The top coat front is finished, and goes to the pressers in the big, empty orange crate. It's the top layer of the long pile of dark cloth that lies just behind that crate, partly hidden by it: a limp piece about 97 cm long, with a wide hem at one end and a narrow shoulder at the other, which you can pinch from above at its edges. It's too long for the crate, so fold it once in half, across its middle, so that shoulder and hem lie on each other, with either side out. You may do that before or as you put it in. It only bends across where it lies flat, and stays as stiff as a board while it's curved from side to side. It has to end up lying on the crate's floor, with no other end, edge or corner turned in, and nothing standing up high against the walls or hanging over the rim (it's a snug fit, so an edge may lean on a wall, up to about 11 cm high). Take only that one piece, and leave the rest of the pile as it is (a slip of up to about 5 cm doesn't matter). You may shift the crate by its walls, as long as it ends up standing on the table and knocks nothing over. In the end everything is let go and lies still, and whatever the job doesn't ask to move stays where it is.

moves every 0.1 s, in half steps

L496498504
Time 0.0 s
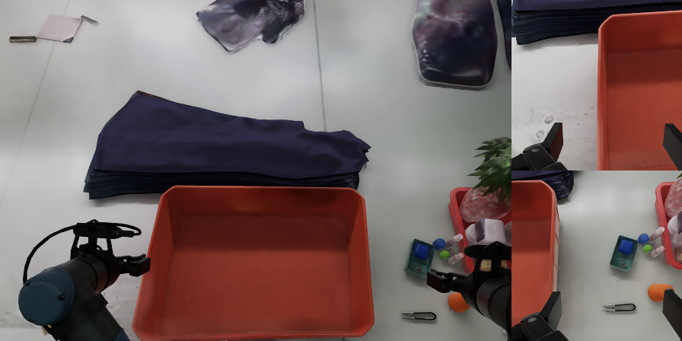C562 R609720303505589546600498494087 L427720312504589545600500492088

L489492515
L474482533498498500500
L458472552
L445468571496498498500
L432468589494498498500
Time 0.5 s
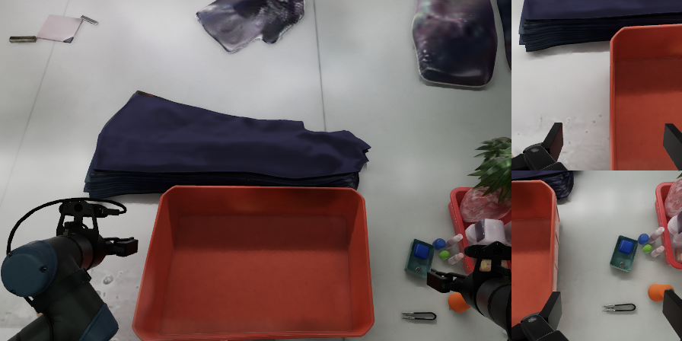C562 R609720303505589546600498494087 L419715323504590543600499493088

L421472610492498498500
L412480626494496498500
L405492641494496498500
L399510655492496498500
L396530669492496500500
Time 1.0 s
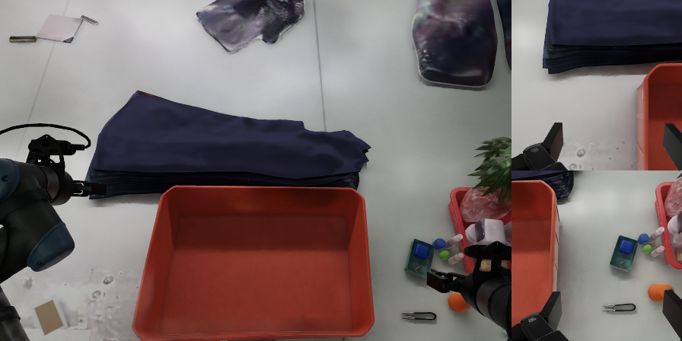C562 R609720303505589546600498494087 L397713354504593538600498496088

L398552677492496500500
L401572681492496500500
L407594681490496498500
L414614678492496498500
L426632670492496500500
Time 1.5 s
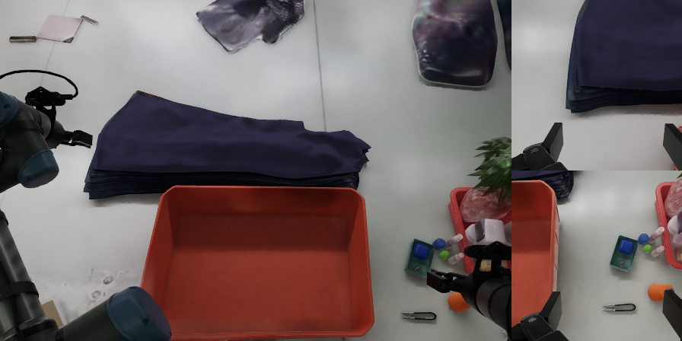C562 R609720303505589546600498494087 L376733395503595532600497499088

L437644657492496500500
L447652645492496500500
L458654628494496500500
L469650612494496500500
L478642593494496500500
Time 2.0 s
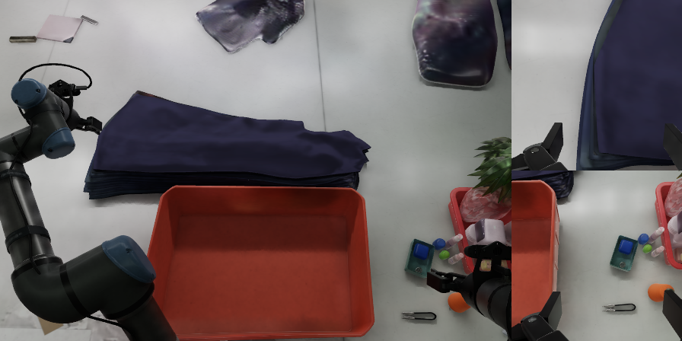C562 R609720303505589546600498494087 L365767425502596526600498503088

L484628577
L491608557496498500500
L496580540
L499548524
L500522510
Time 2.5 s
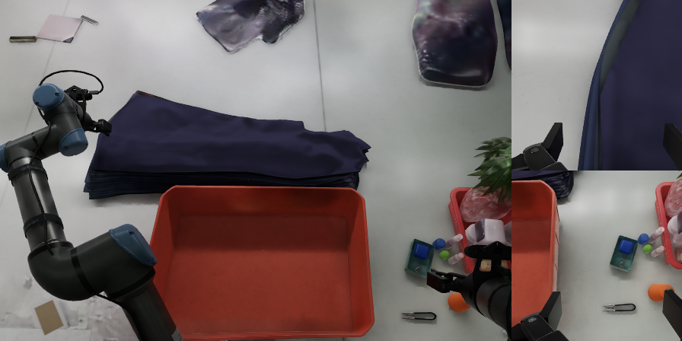C562 R609720303505589546600498494087 L363786436501597524600498504088

L500506504
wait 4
R498498504
R495492518498498500500
R490482539496494498500
R483472563494492498500
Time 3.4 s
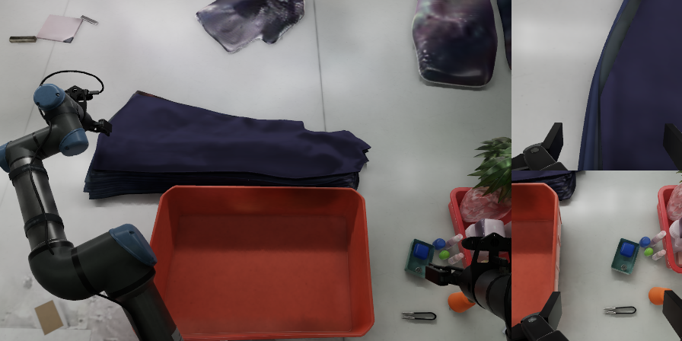C562 R607718307504589545600497496087 L363787436501597524600498504088

R478468585494488498500
R475470607492486498500
R472474627490484496500
R469482648490484496500
R470496664490482496500
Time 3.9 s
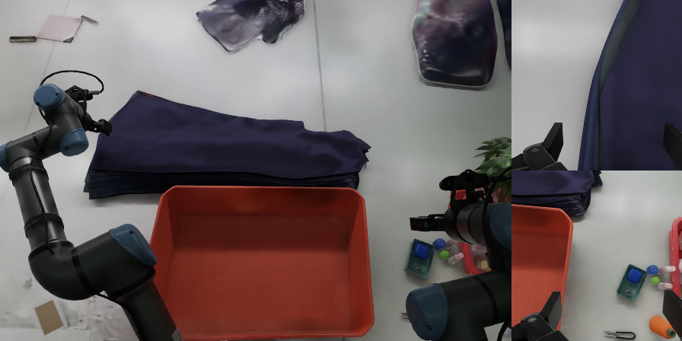C562 R601712335501592539600495508087 L363787436501597524600498504088

R471512680488480499500
R473532690488478499500
R475554695488478501500
R481578697488478501500
R487598697488478501500
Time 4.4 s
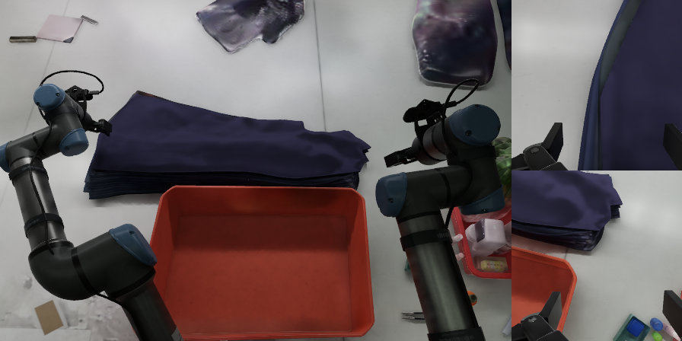C562 R595723379496595530597496526087 L363787436501597524600498504088

R493620689488478501500
R496638676490478502500
R502650660490480502500
R507658642490482502500
R510658624492482502500
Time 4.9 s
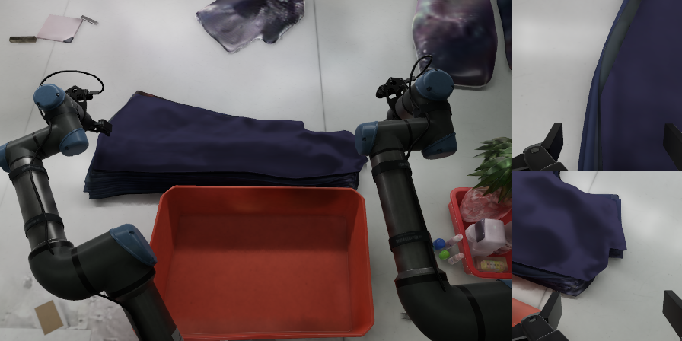C562 R595755417490597521591500541087 L363787436501597524600498504088

R513656603492484504500
R514646583494486504500
R513630565494488504500
R510608548496490502500
R510580534498492502500
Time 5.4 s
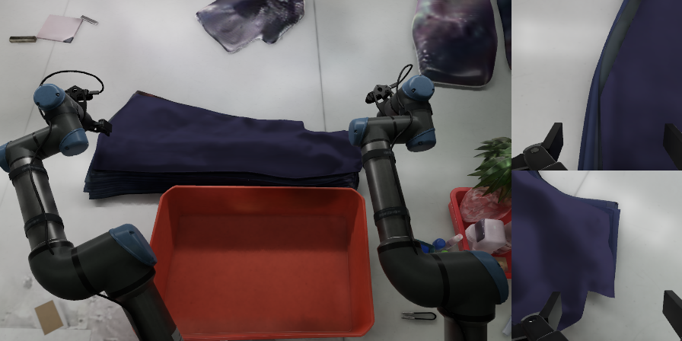C562 R598785434486598515586505551087 L363787436501597524600498504088

R507550518
R504522508
R500506502
hold
hold
hold
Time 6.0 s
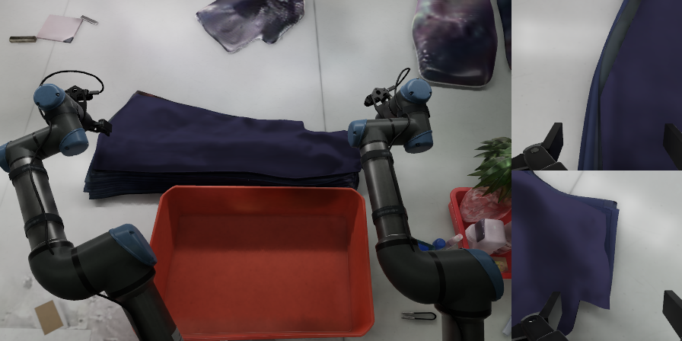C562 R598789435485598515585505552087 L363787436501597524600498504088

R498508502500500500460 L498506500500500500460
R496514504500500500460 L498512500500500502460
R494518504498498500460 L498516502500500502460
R494518502498498500461 L498518500498500500467
R494516502500498500476 L498514502500500500482
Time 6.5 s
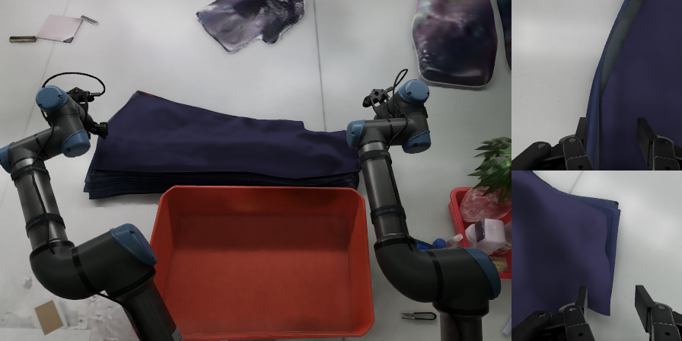C562 R597792436485598515585505552037 L363790436501597524600498504043

R494514502500500500486 L498512500500500500493
R494510502 L498510500
R496506504 L498504500
R496512502 L498508500
R496510502 L498510500
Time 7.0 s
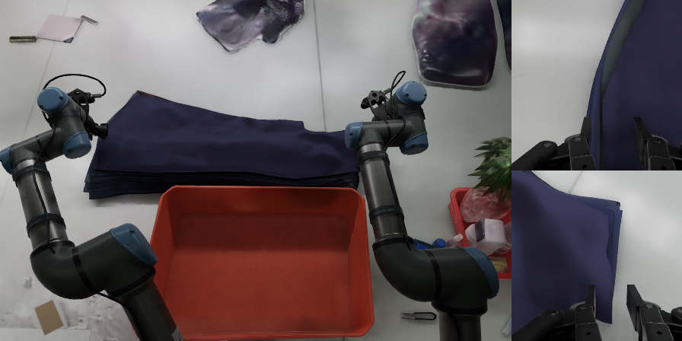C562 R597794436485598515585505552030 L363791436500597524600499504040

R496508502 L498510500
R498508500 L498508500
R498510500 L498508500
R498506500 L498508498
R496506502 L498508498500498500500
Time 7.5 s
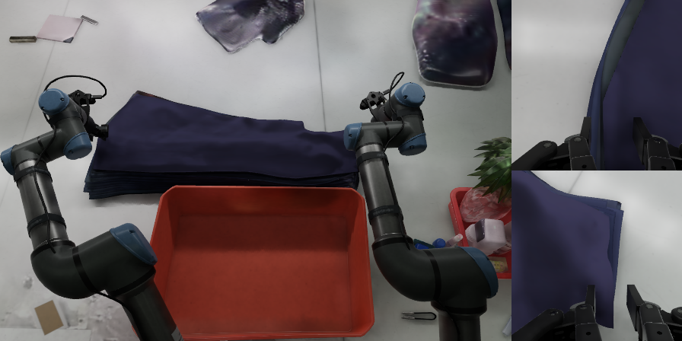C562 R596796437485598515585505552030 L363793437500597524600499504040

R496506502 L498506498
R498506502 L496502500
R498506502 L498504500
R498506502 L498506500
R498506502 L498506500
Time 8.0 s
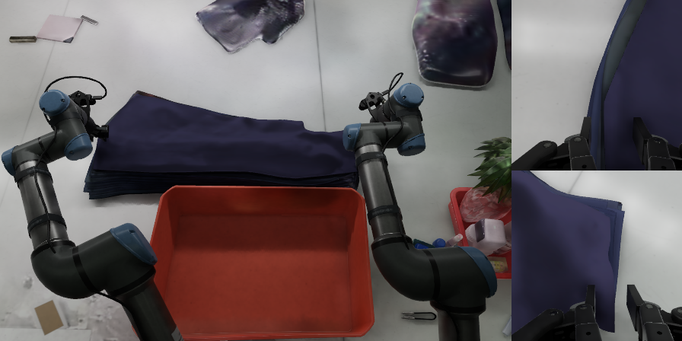C562 R596797437485598515585506552030 L362794437500597524600499505040

R498506500 L498508500
R498506502 L498508500
R498506500 L498506498
hold
hold
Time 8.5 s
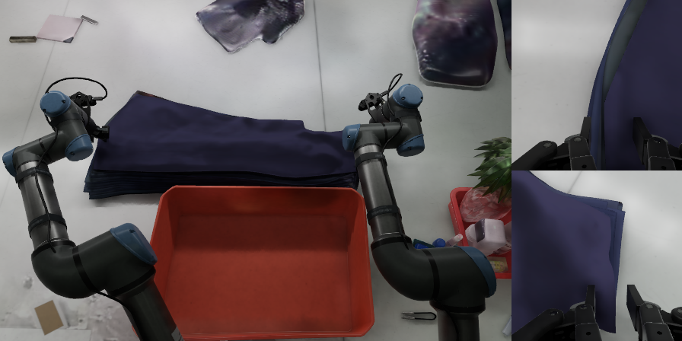C562 R596798437485598515585506552030 L362795437500597524600499505040

hold
hold
hold
hold
hold
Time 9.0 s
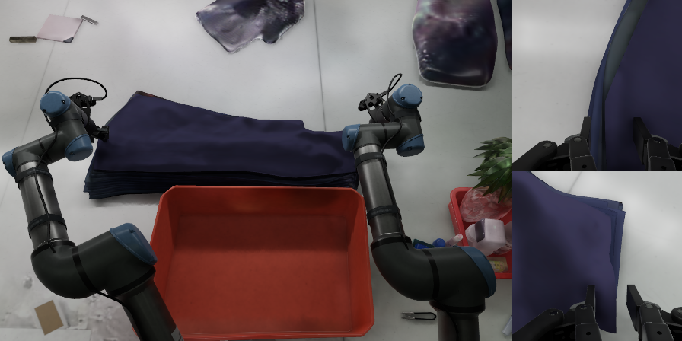C562 R595798437485598515585505552030 L362795437500597524600499505040

R498500500 L500500500
R498502500 L500502502
R498504500 L500504502
R500504502 L500504502
R500504502 L500506502
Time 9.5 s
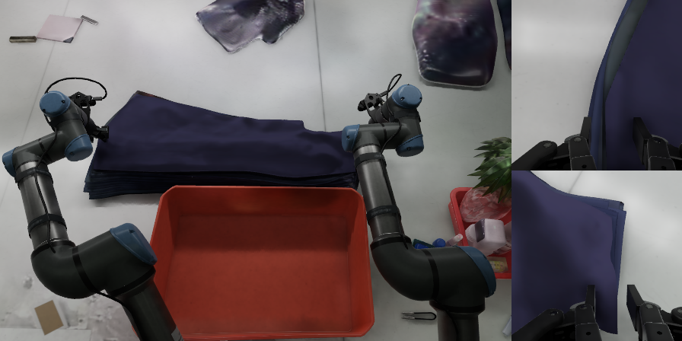C562 R595798437485598515585505552030 L362795437500597524600499505040

R500504502 L500508502
R500508500 L500510502
R500510500 L500510502
R500508500500498500470 L500508502498500500460
R500506500500498500470 L500508502498500500460
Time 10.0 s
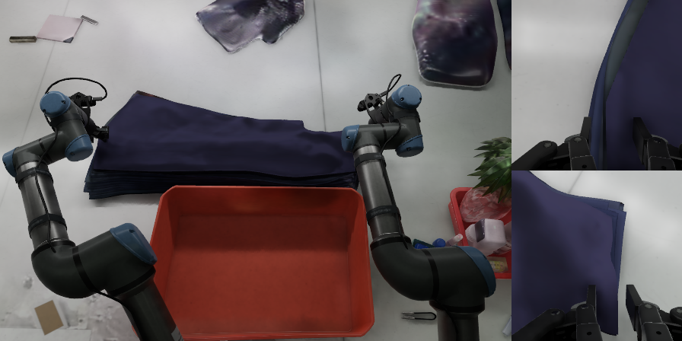C562 R595799437485598515585505553021 L362796437500597524600499505032

R500506500500498500472 L500508500498500500461
R502506500498500500487 L502510500500500500475
R502506500498500500492 L502510500500500498489
R502506500500500500492 L502506500500500498491
R502506500500500500492 L504506500498500500491
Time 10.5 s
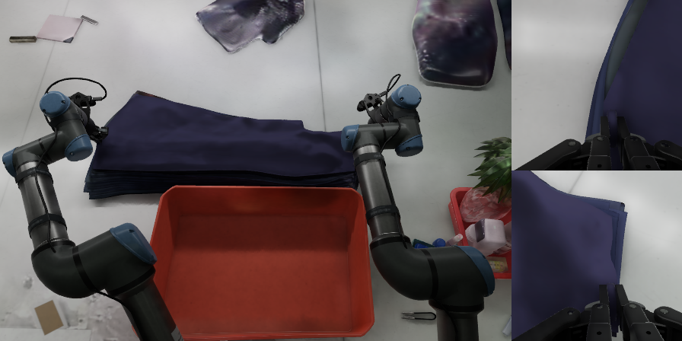C562 R595799437485598515585505553009 L362796437500597524600499505009

L502508500498500500491
L502506500
L502506500
L502506500
L502508500
R500500500 L500500500
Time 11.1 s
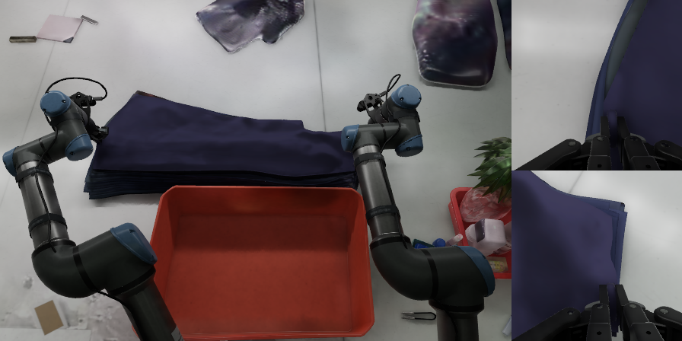C562 R595799437485598514585505553009 L362796437500597524600499505009

hold
hold
L500504500
L500504500
hold
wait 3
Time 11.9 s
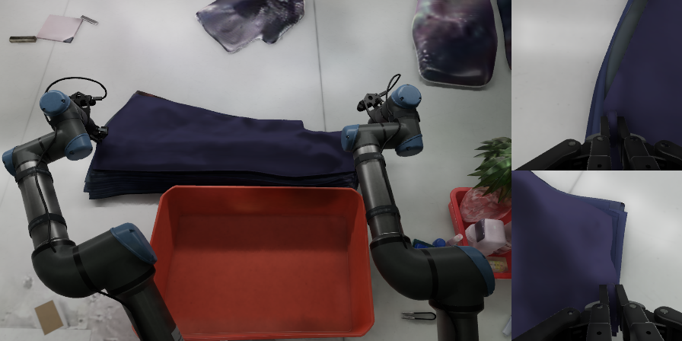C562 R595799437485598514585506553009 L362796437500597523600499505009

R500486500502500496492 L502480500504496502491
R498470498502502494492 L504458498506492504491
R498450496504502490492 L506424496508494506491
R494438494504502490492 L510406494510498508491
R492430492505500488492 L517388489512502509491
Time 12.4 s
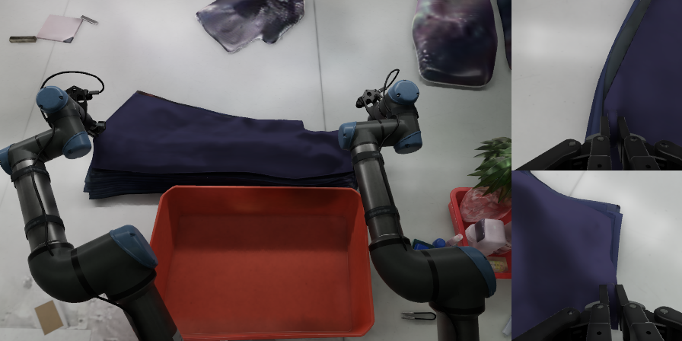C562 R595791437491598516585499552008 L363783436496596528600502508009

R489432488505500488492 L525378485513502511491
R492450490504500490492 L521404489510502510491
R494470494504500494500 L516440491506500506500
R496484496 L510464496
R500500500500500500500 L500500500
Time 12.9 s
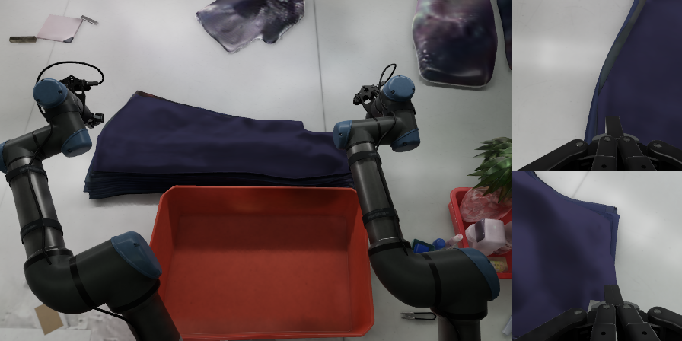C562 R593784435497598518585493552001 L366768434492594534600506507000

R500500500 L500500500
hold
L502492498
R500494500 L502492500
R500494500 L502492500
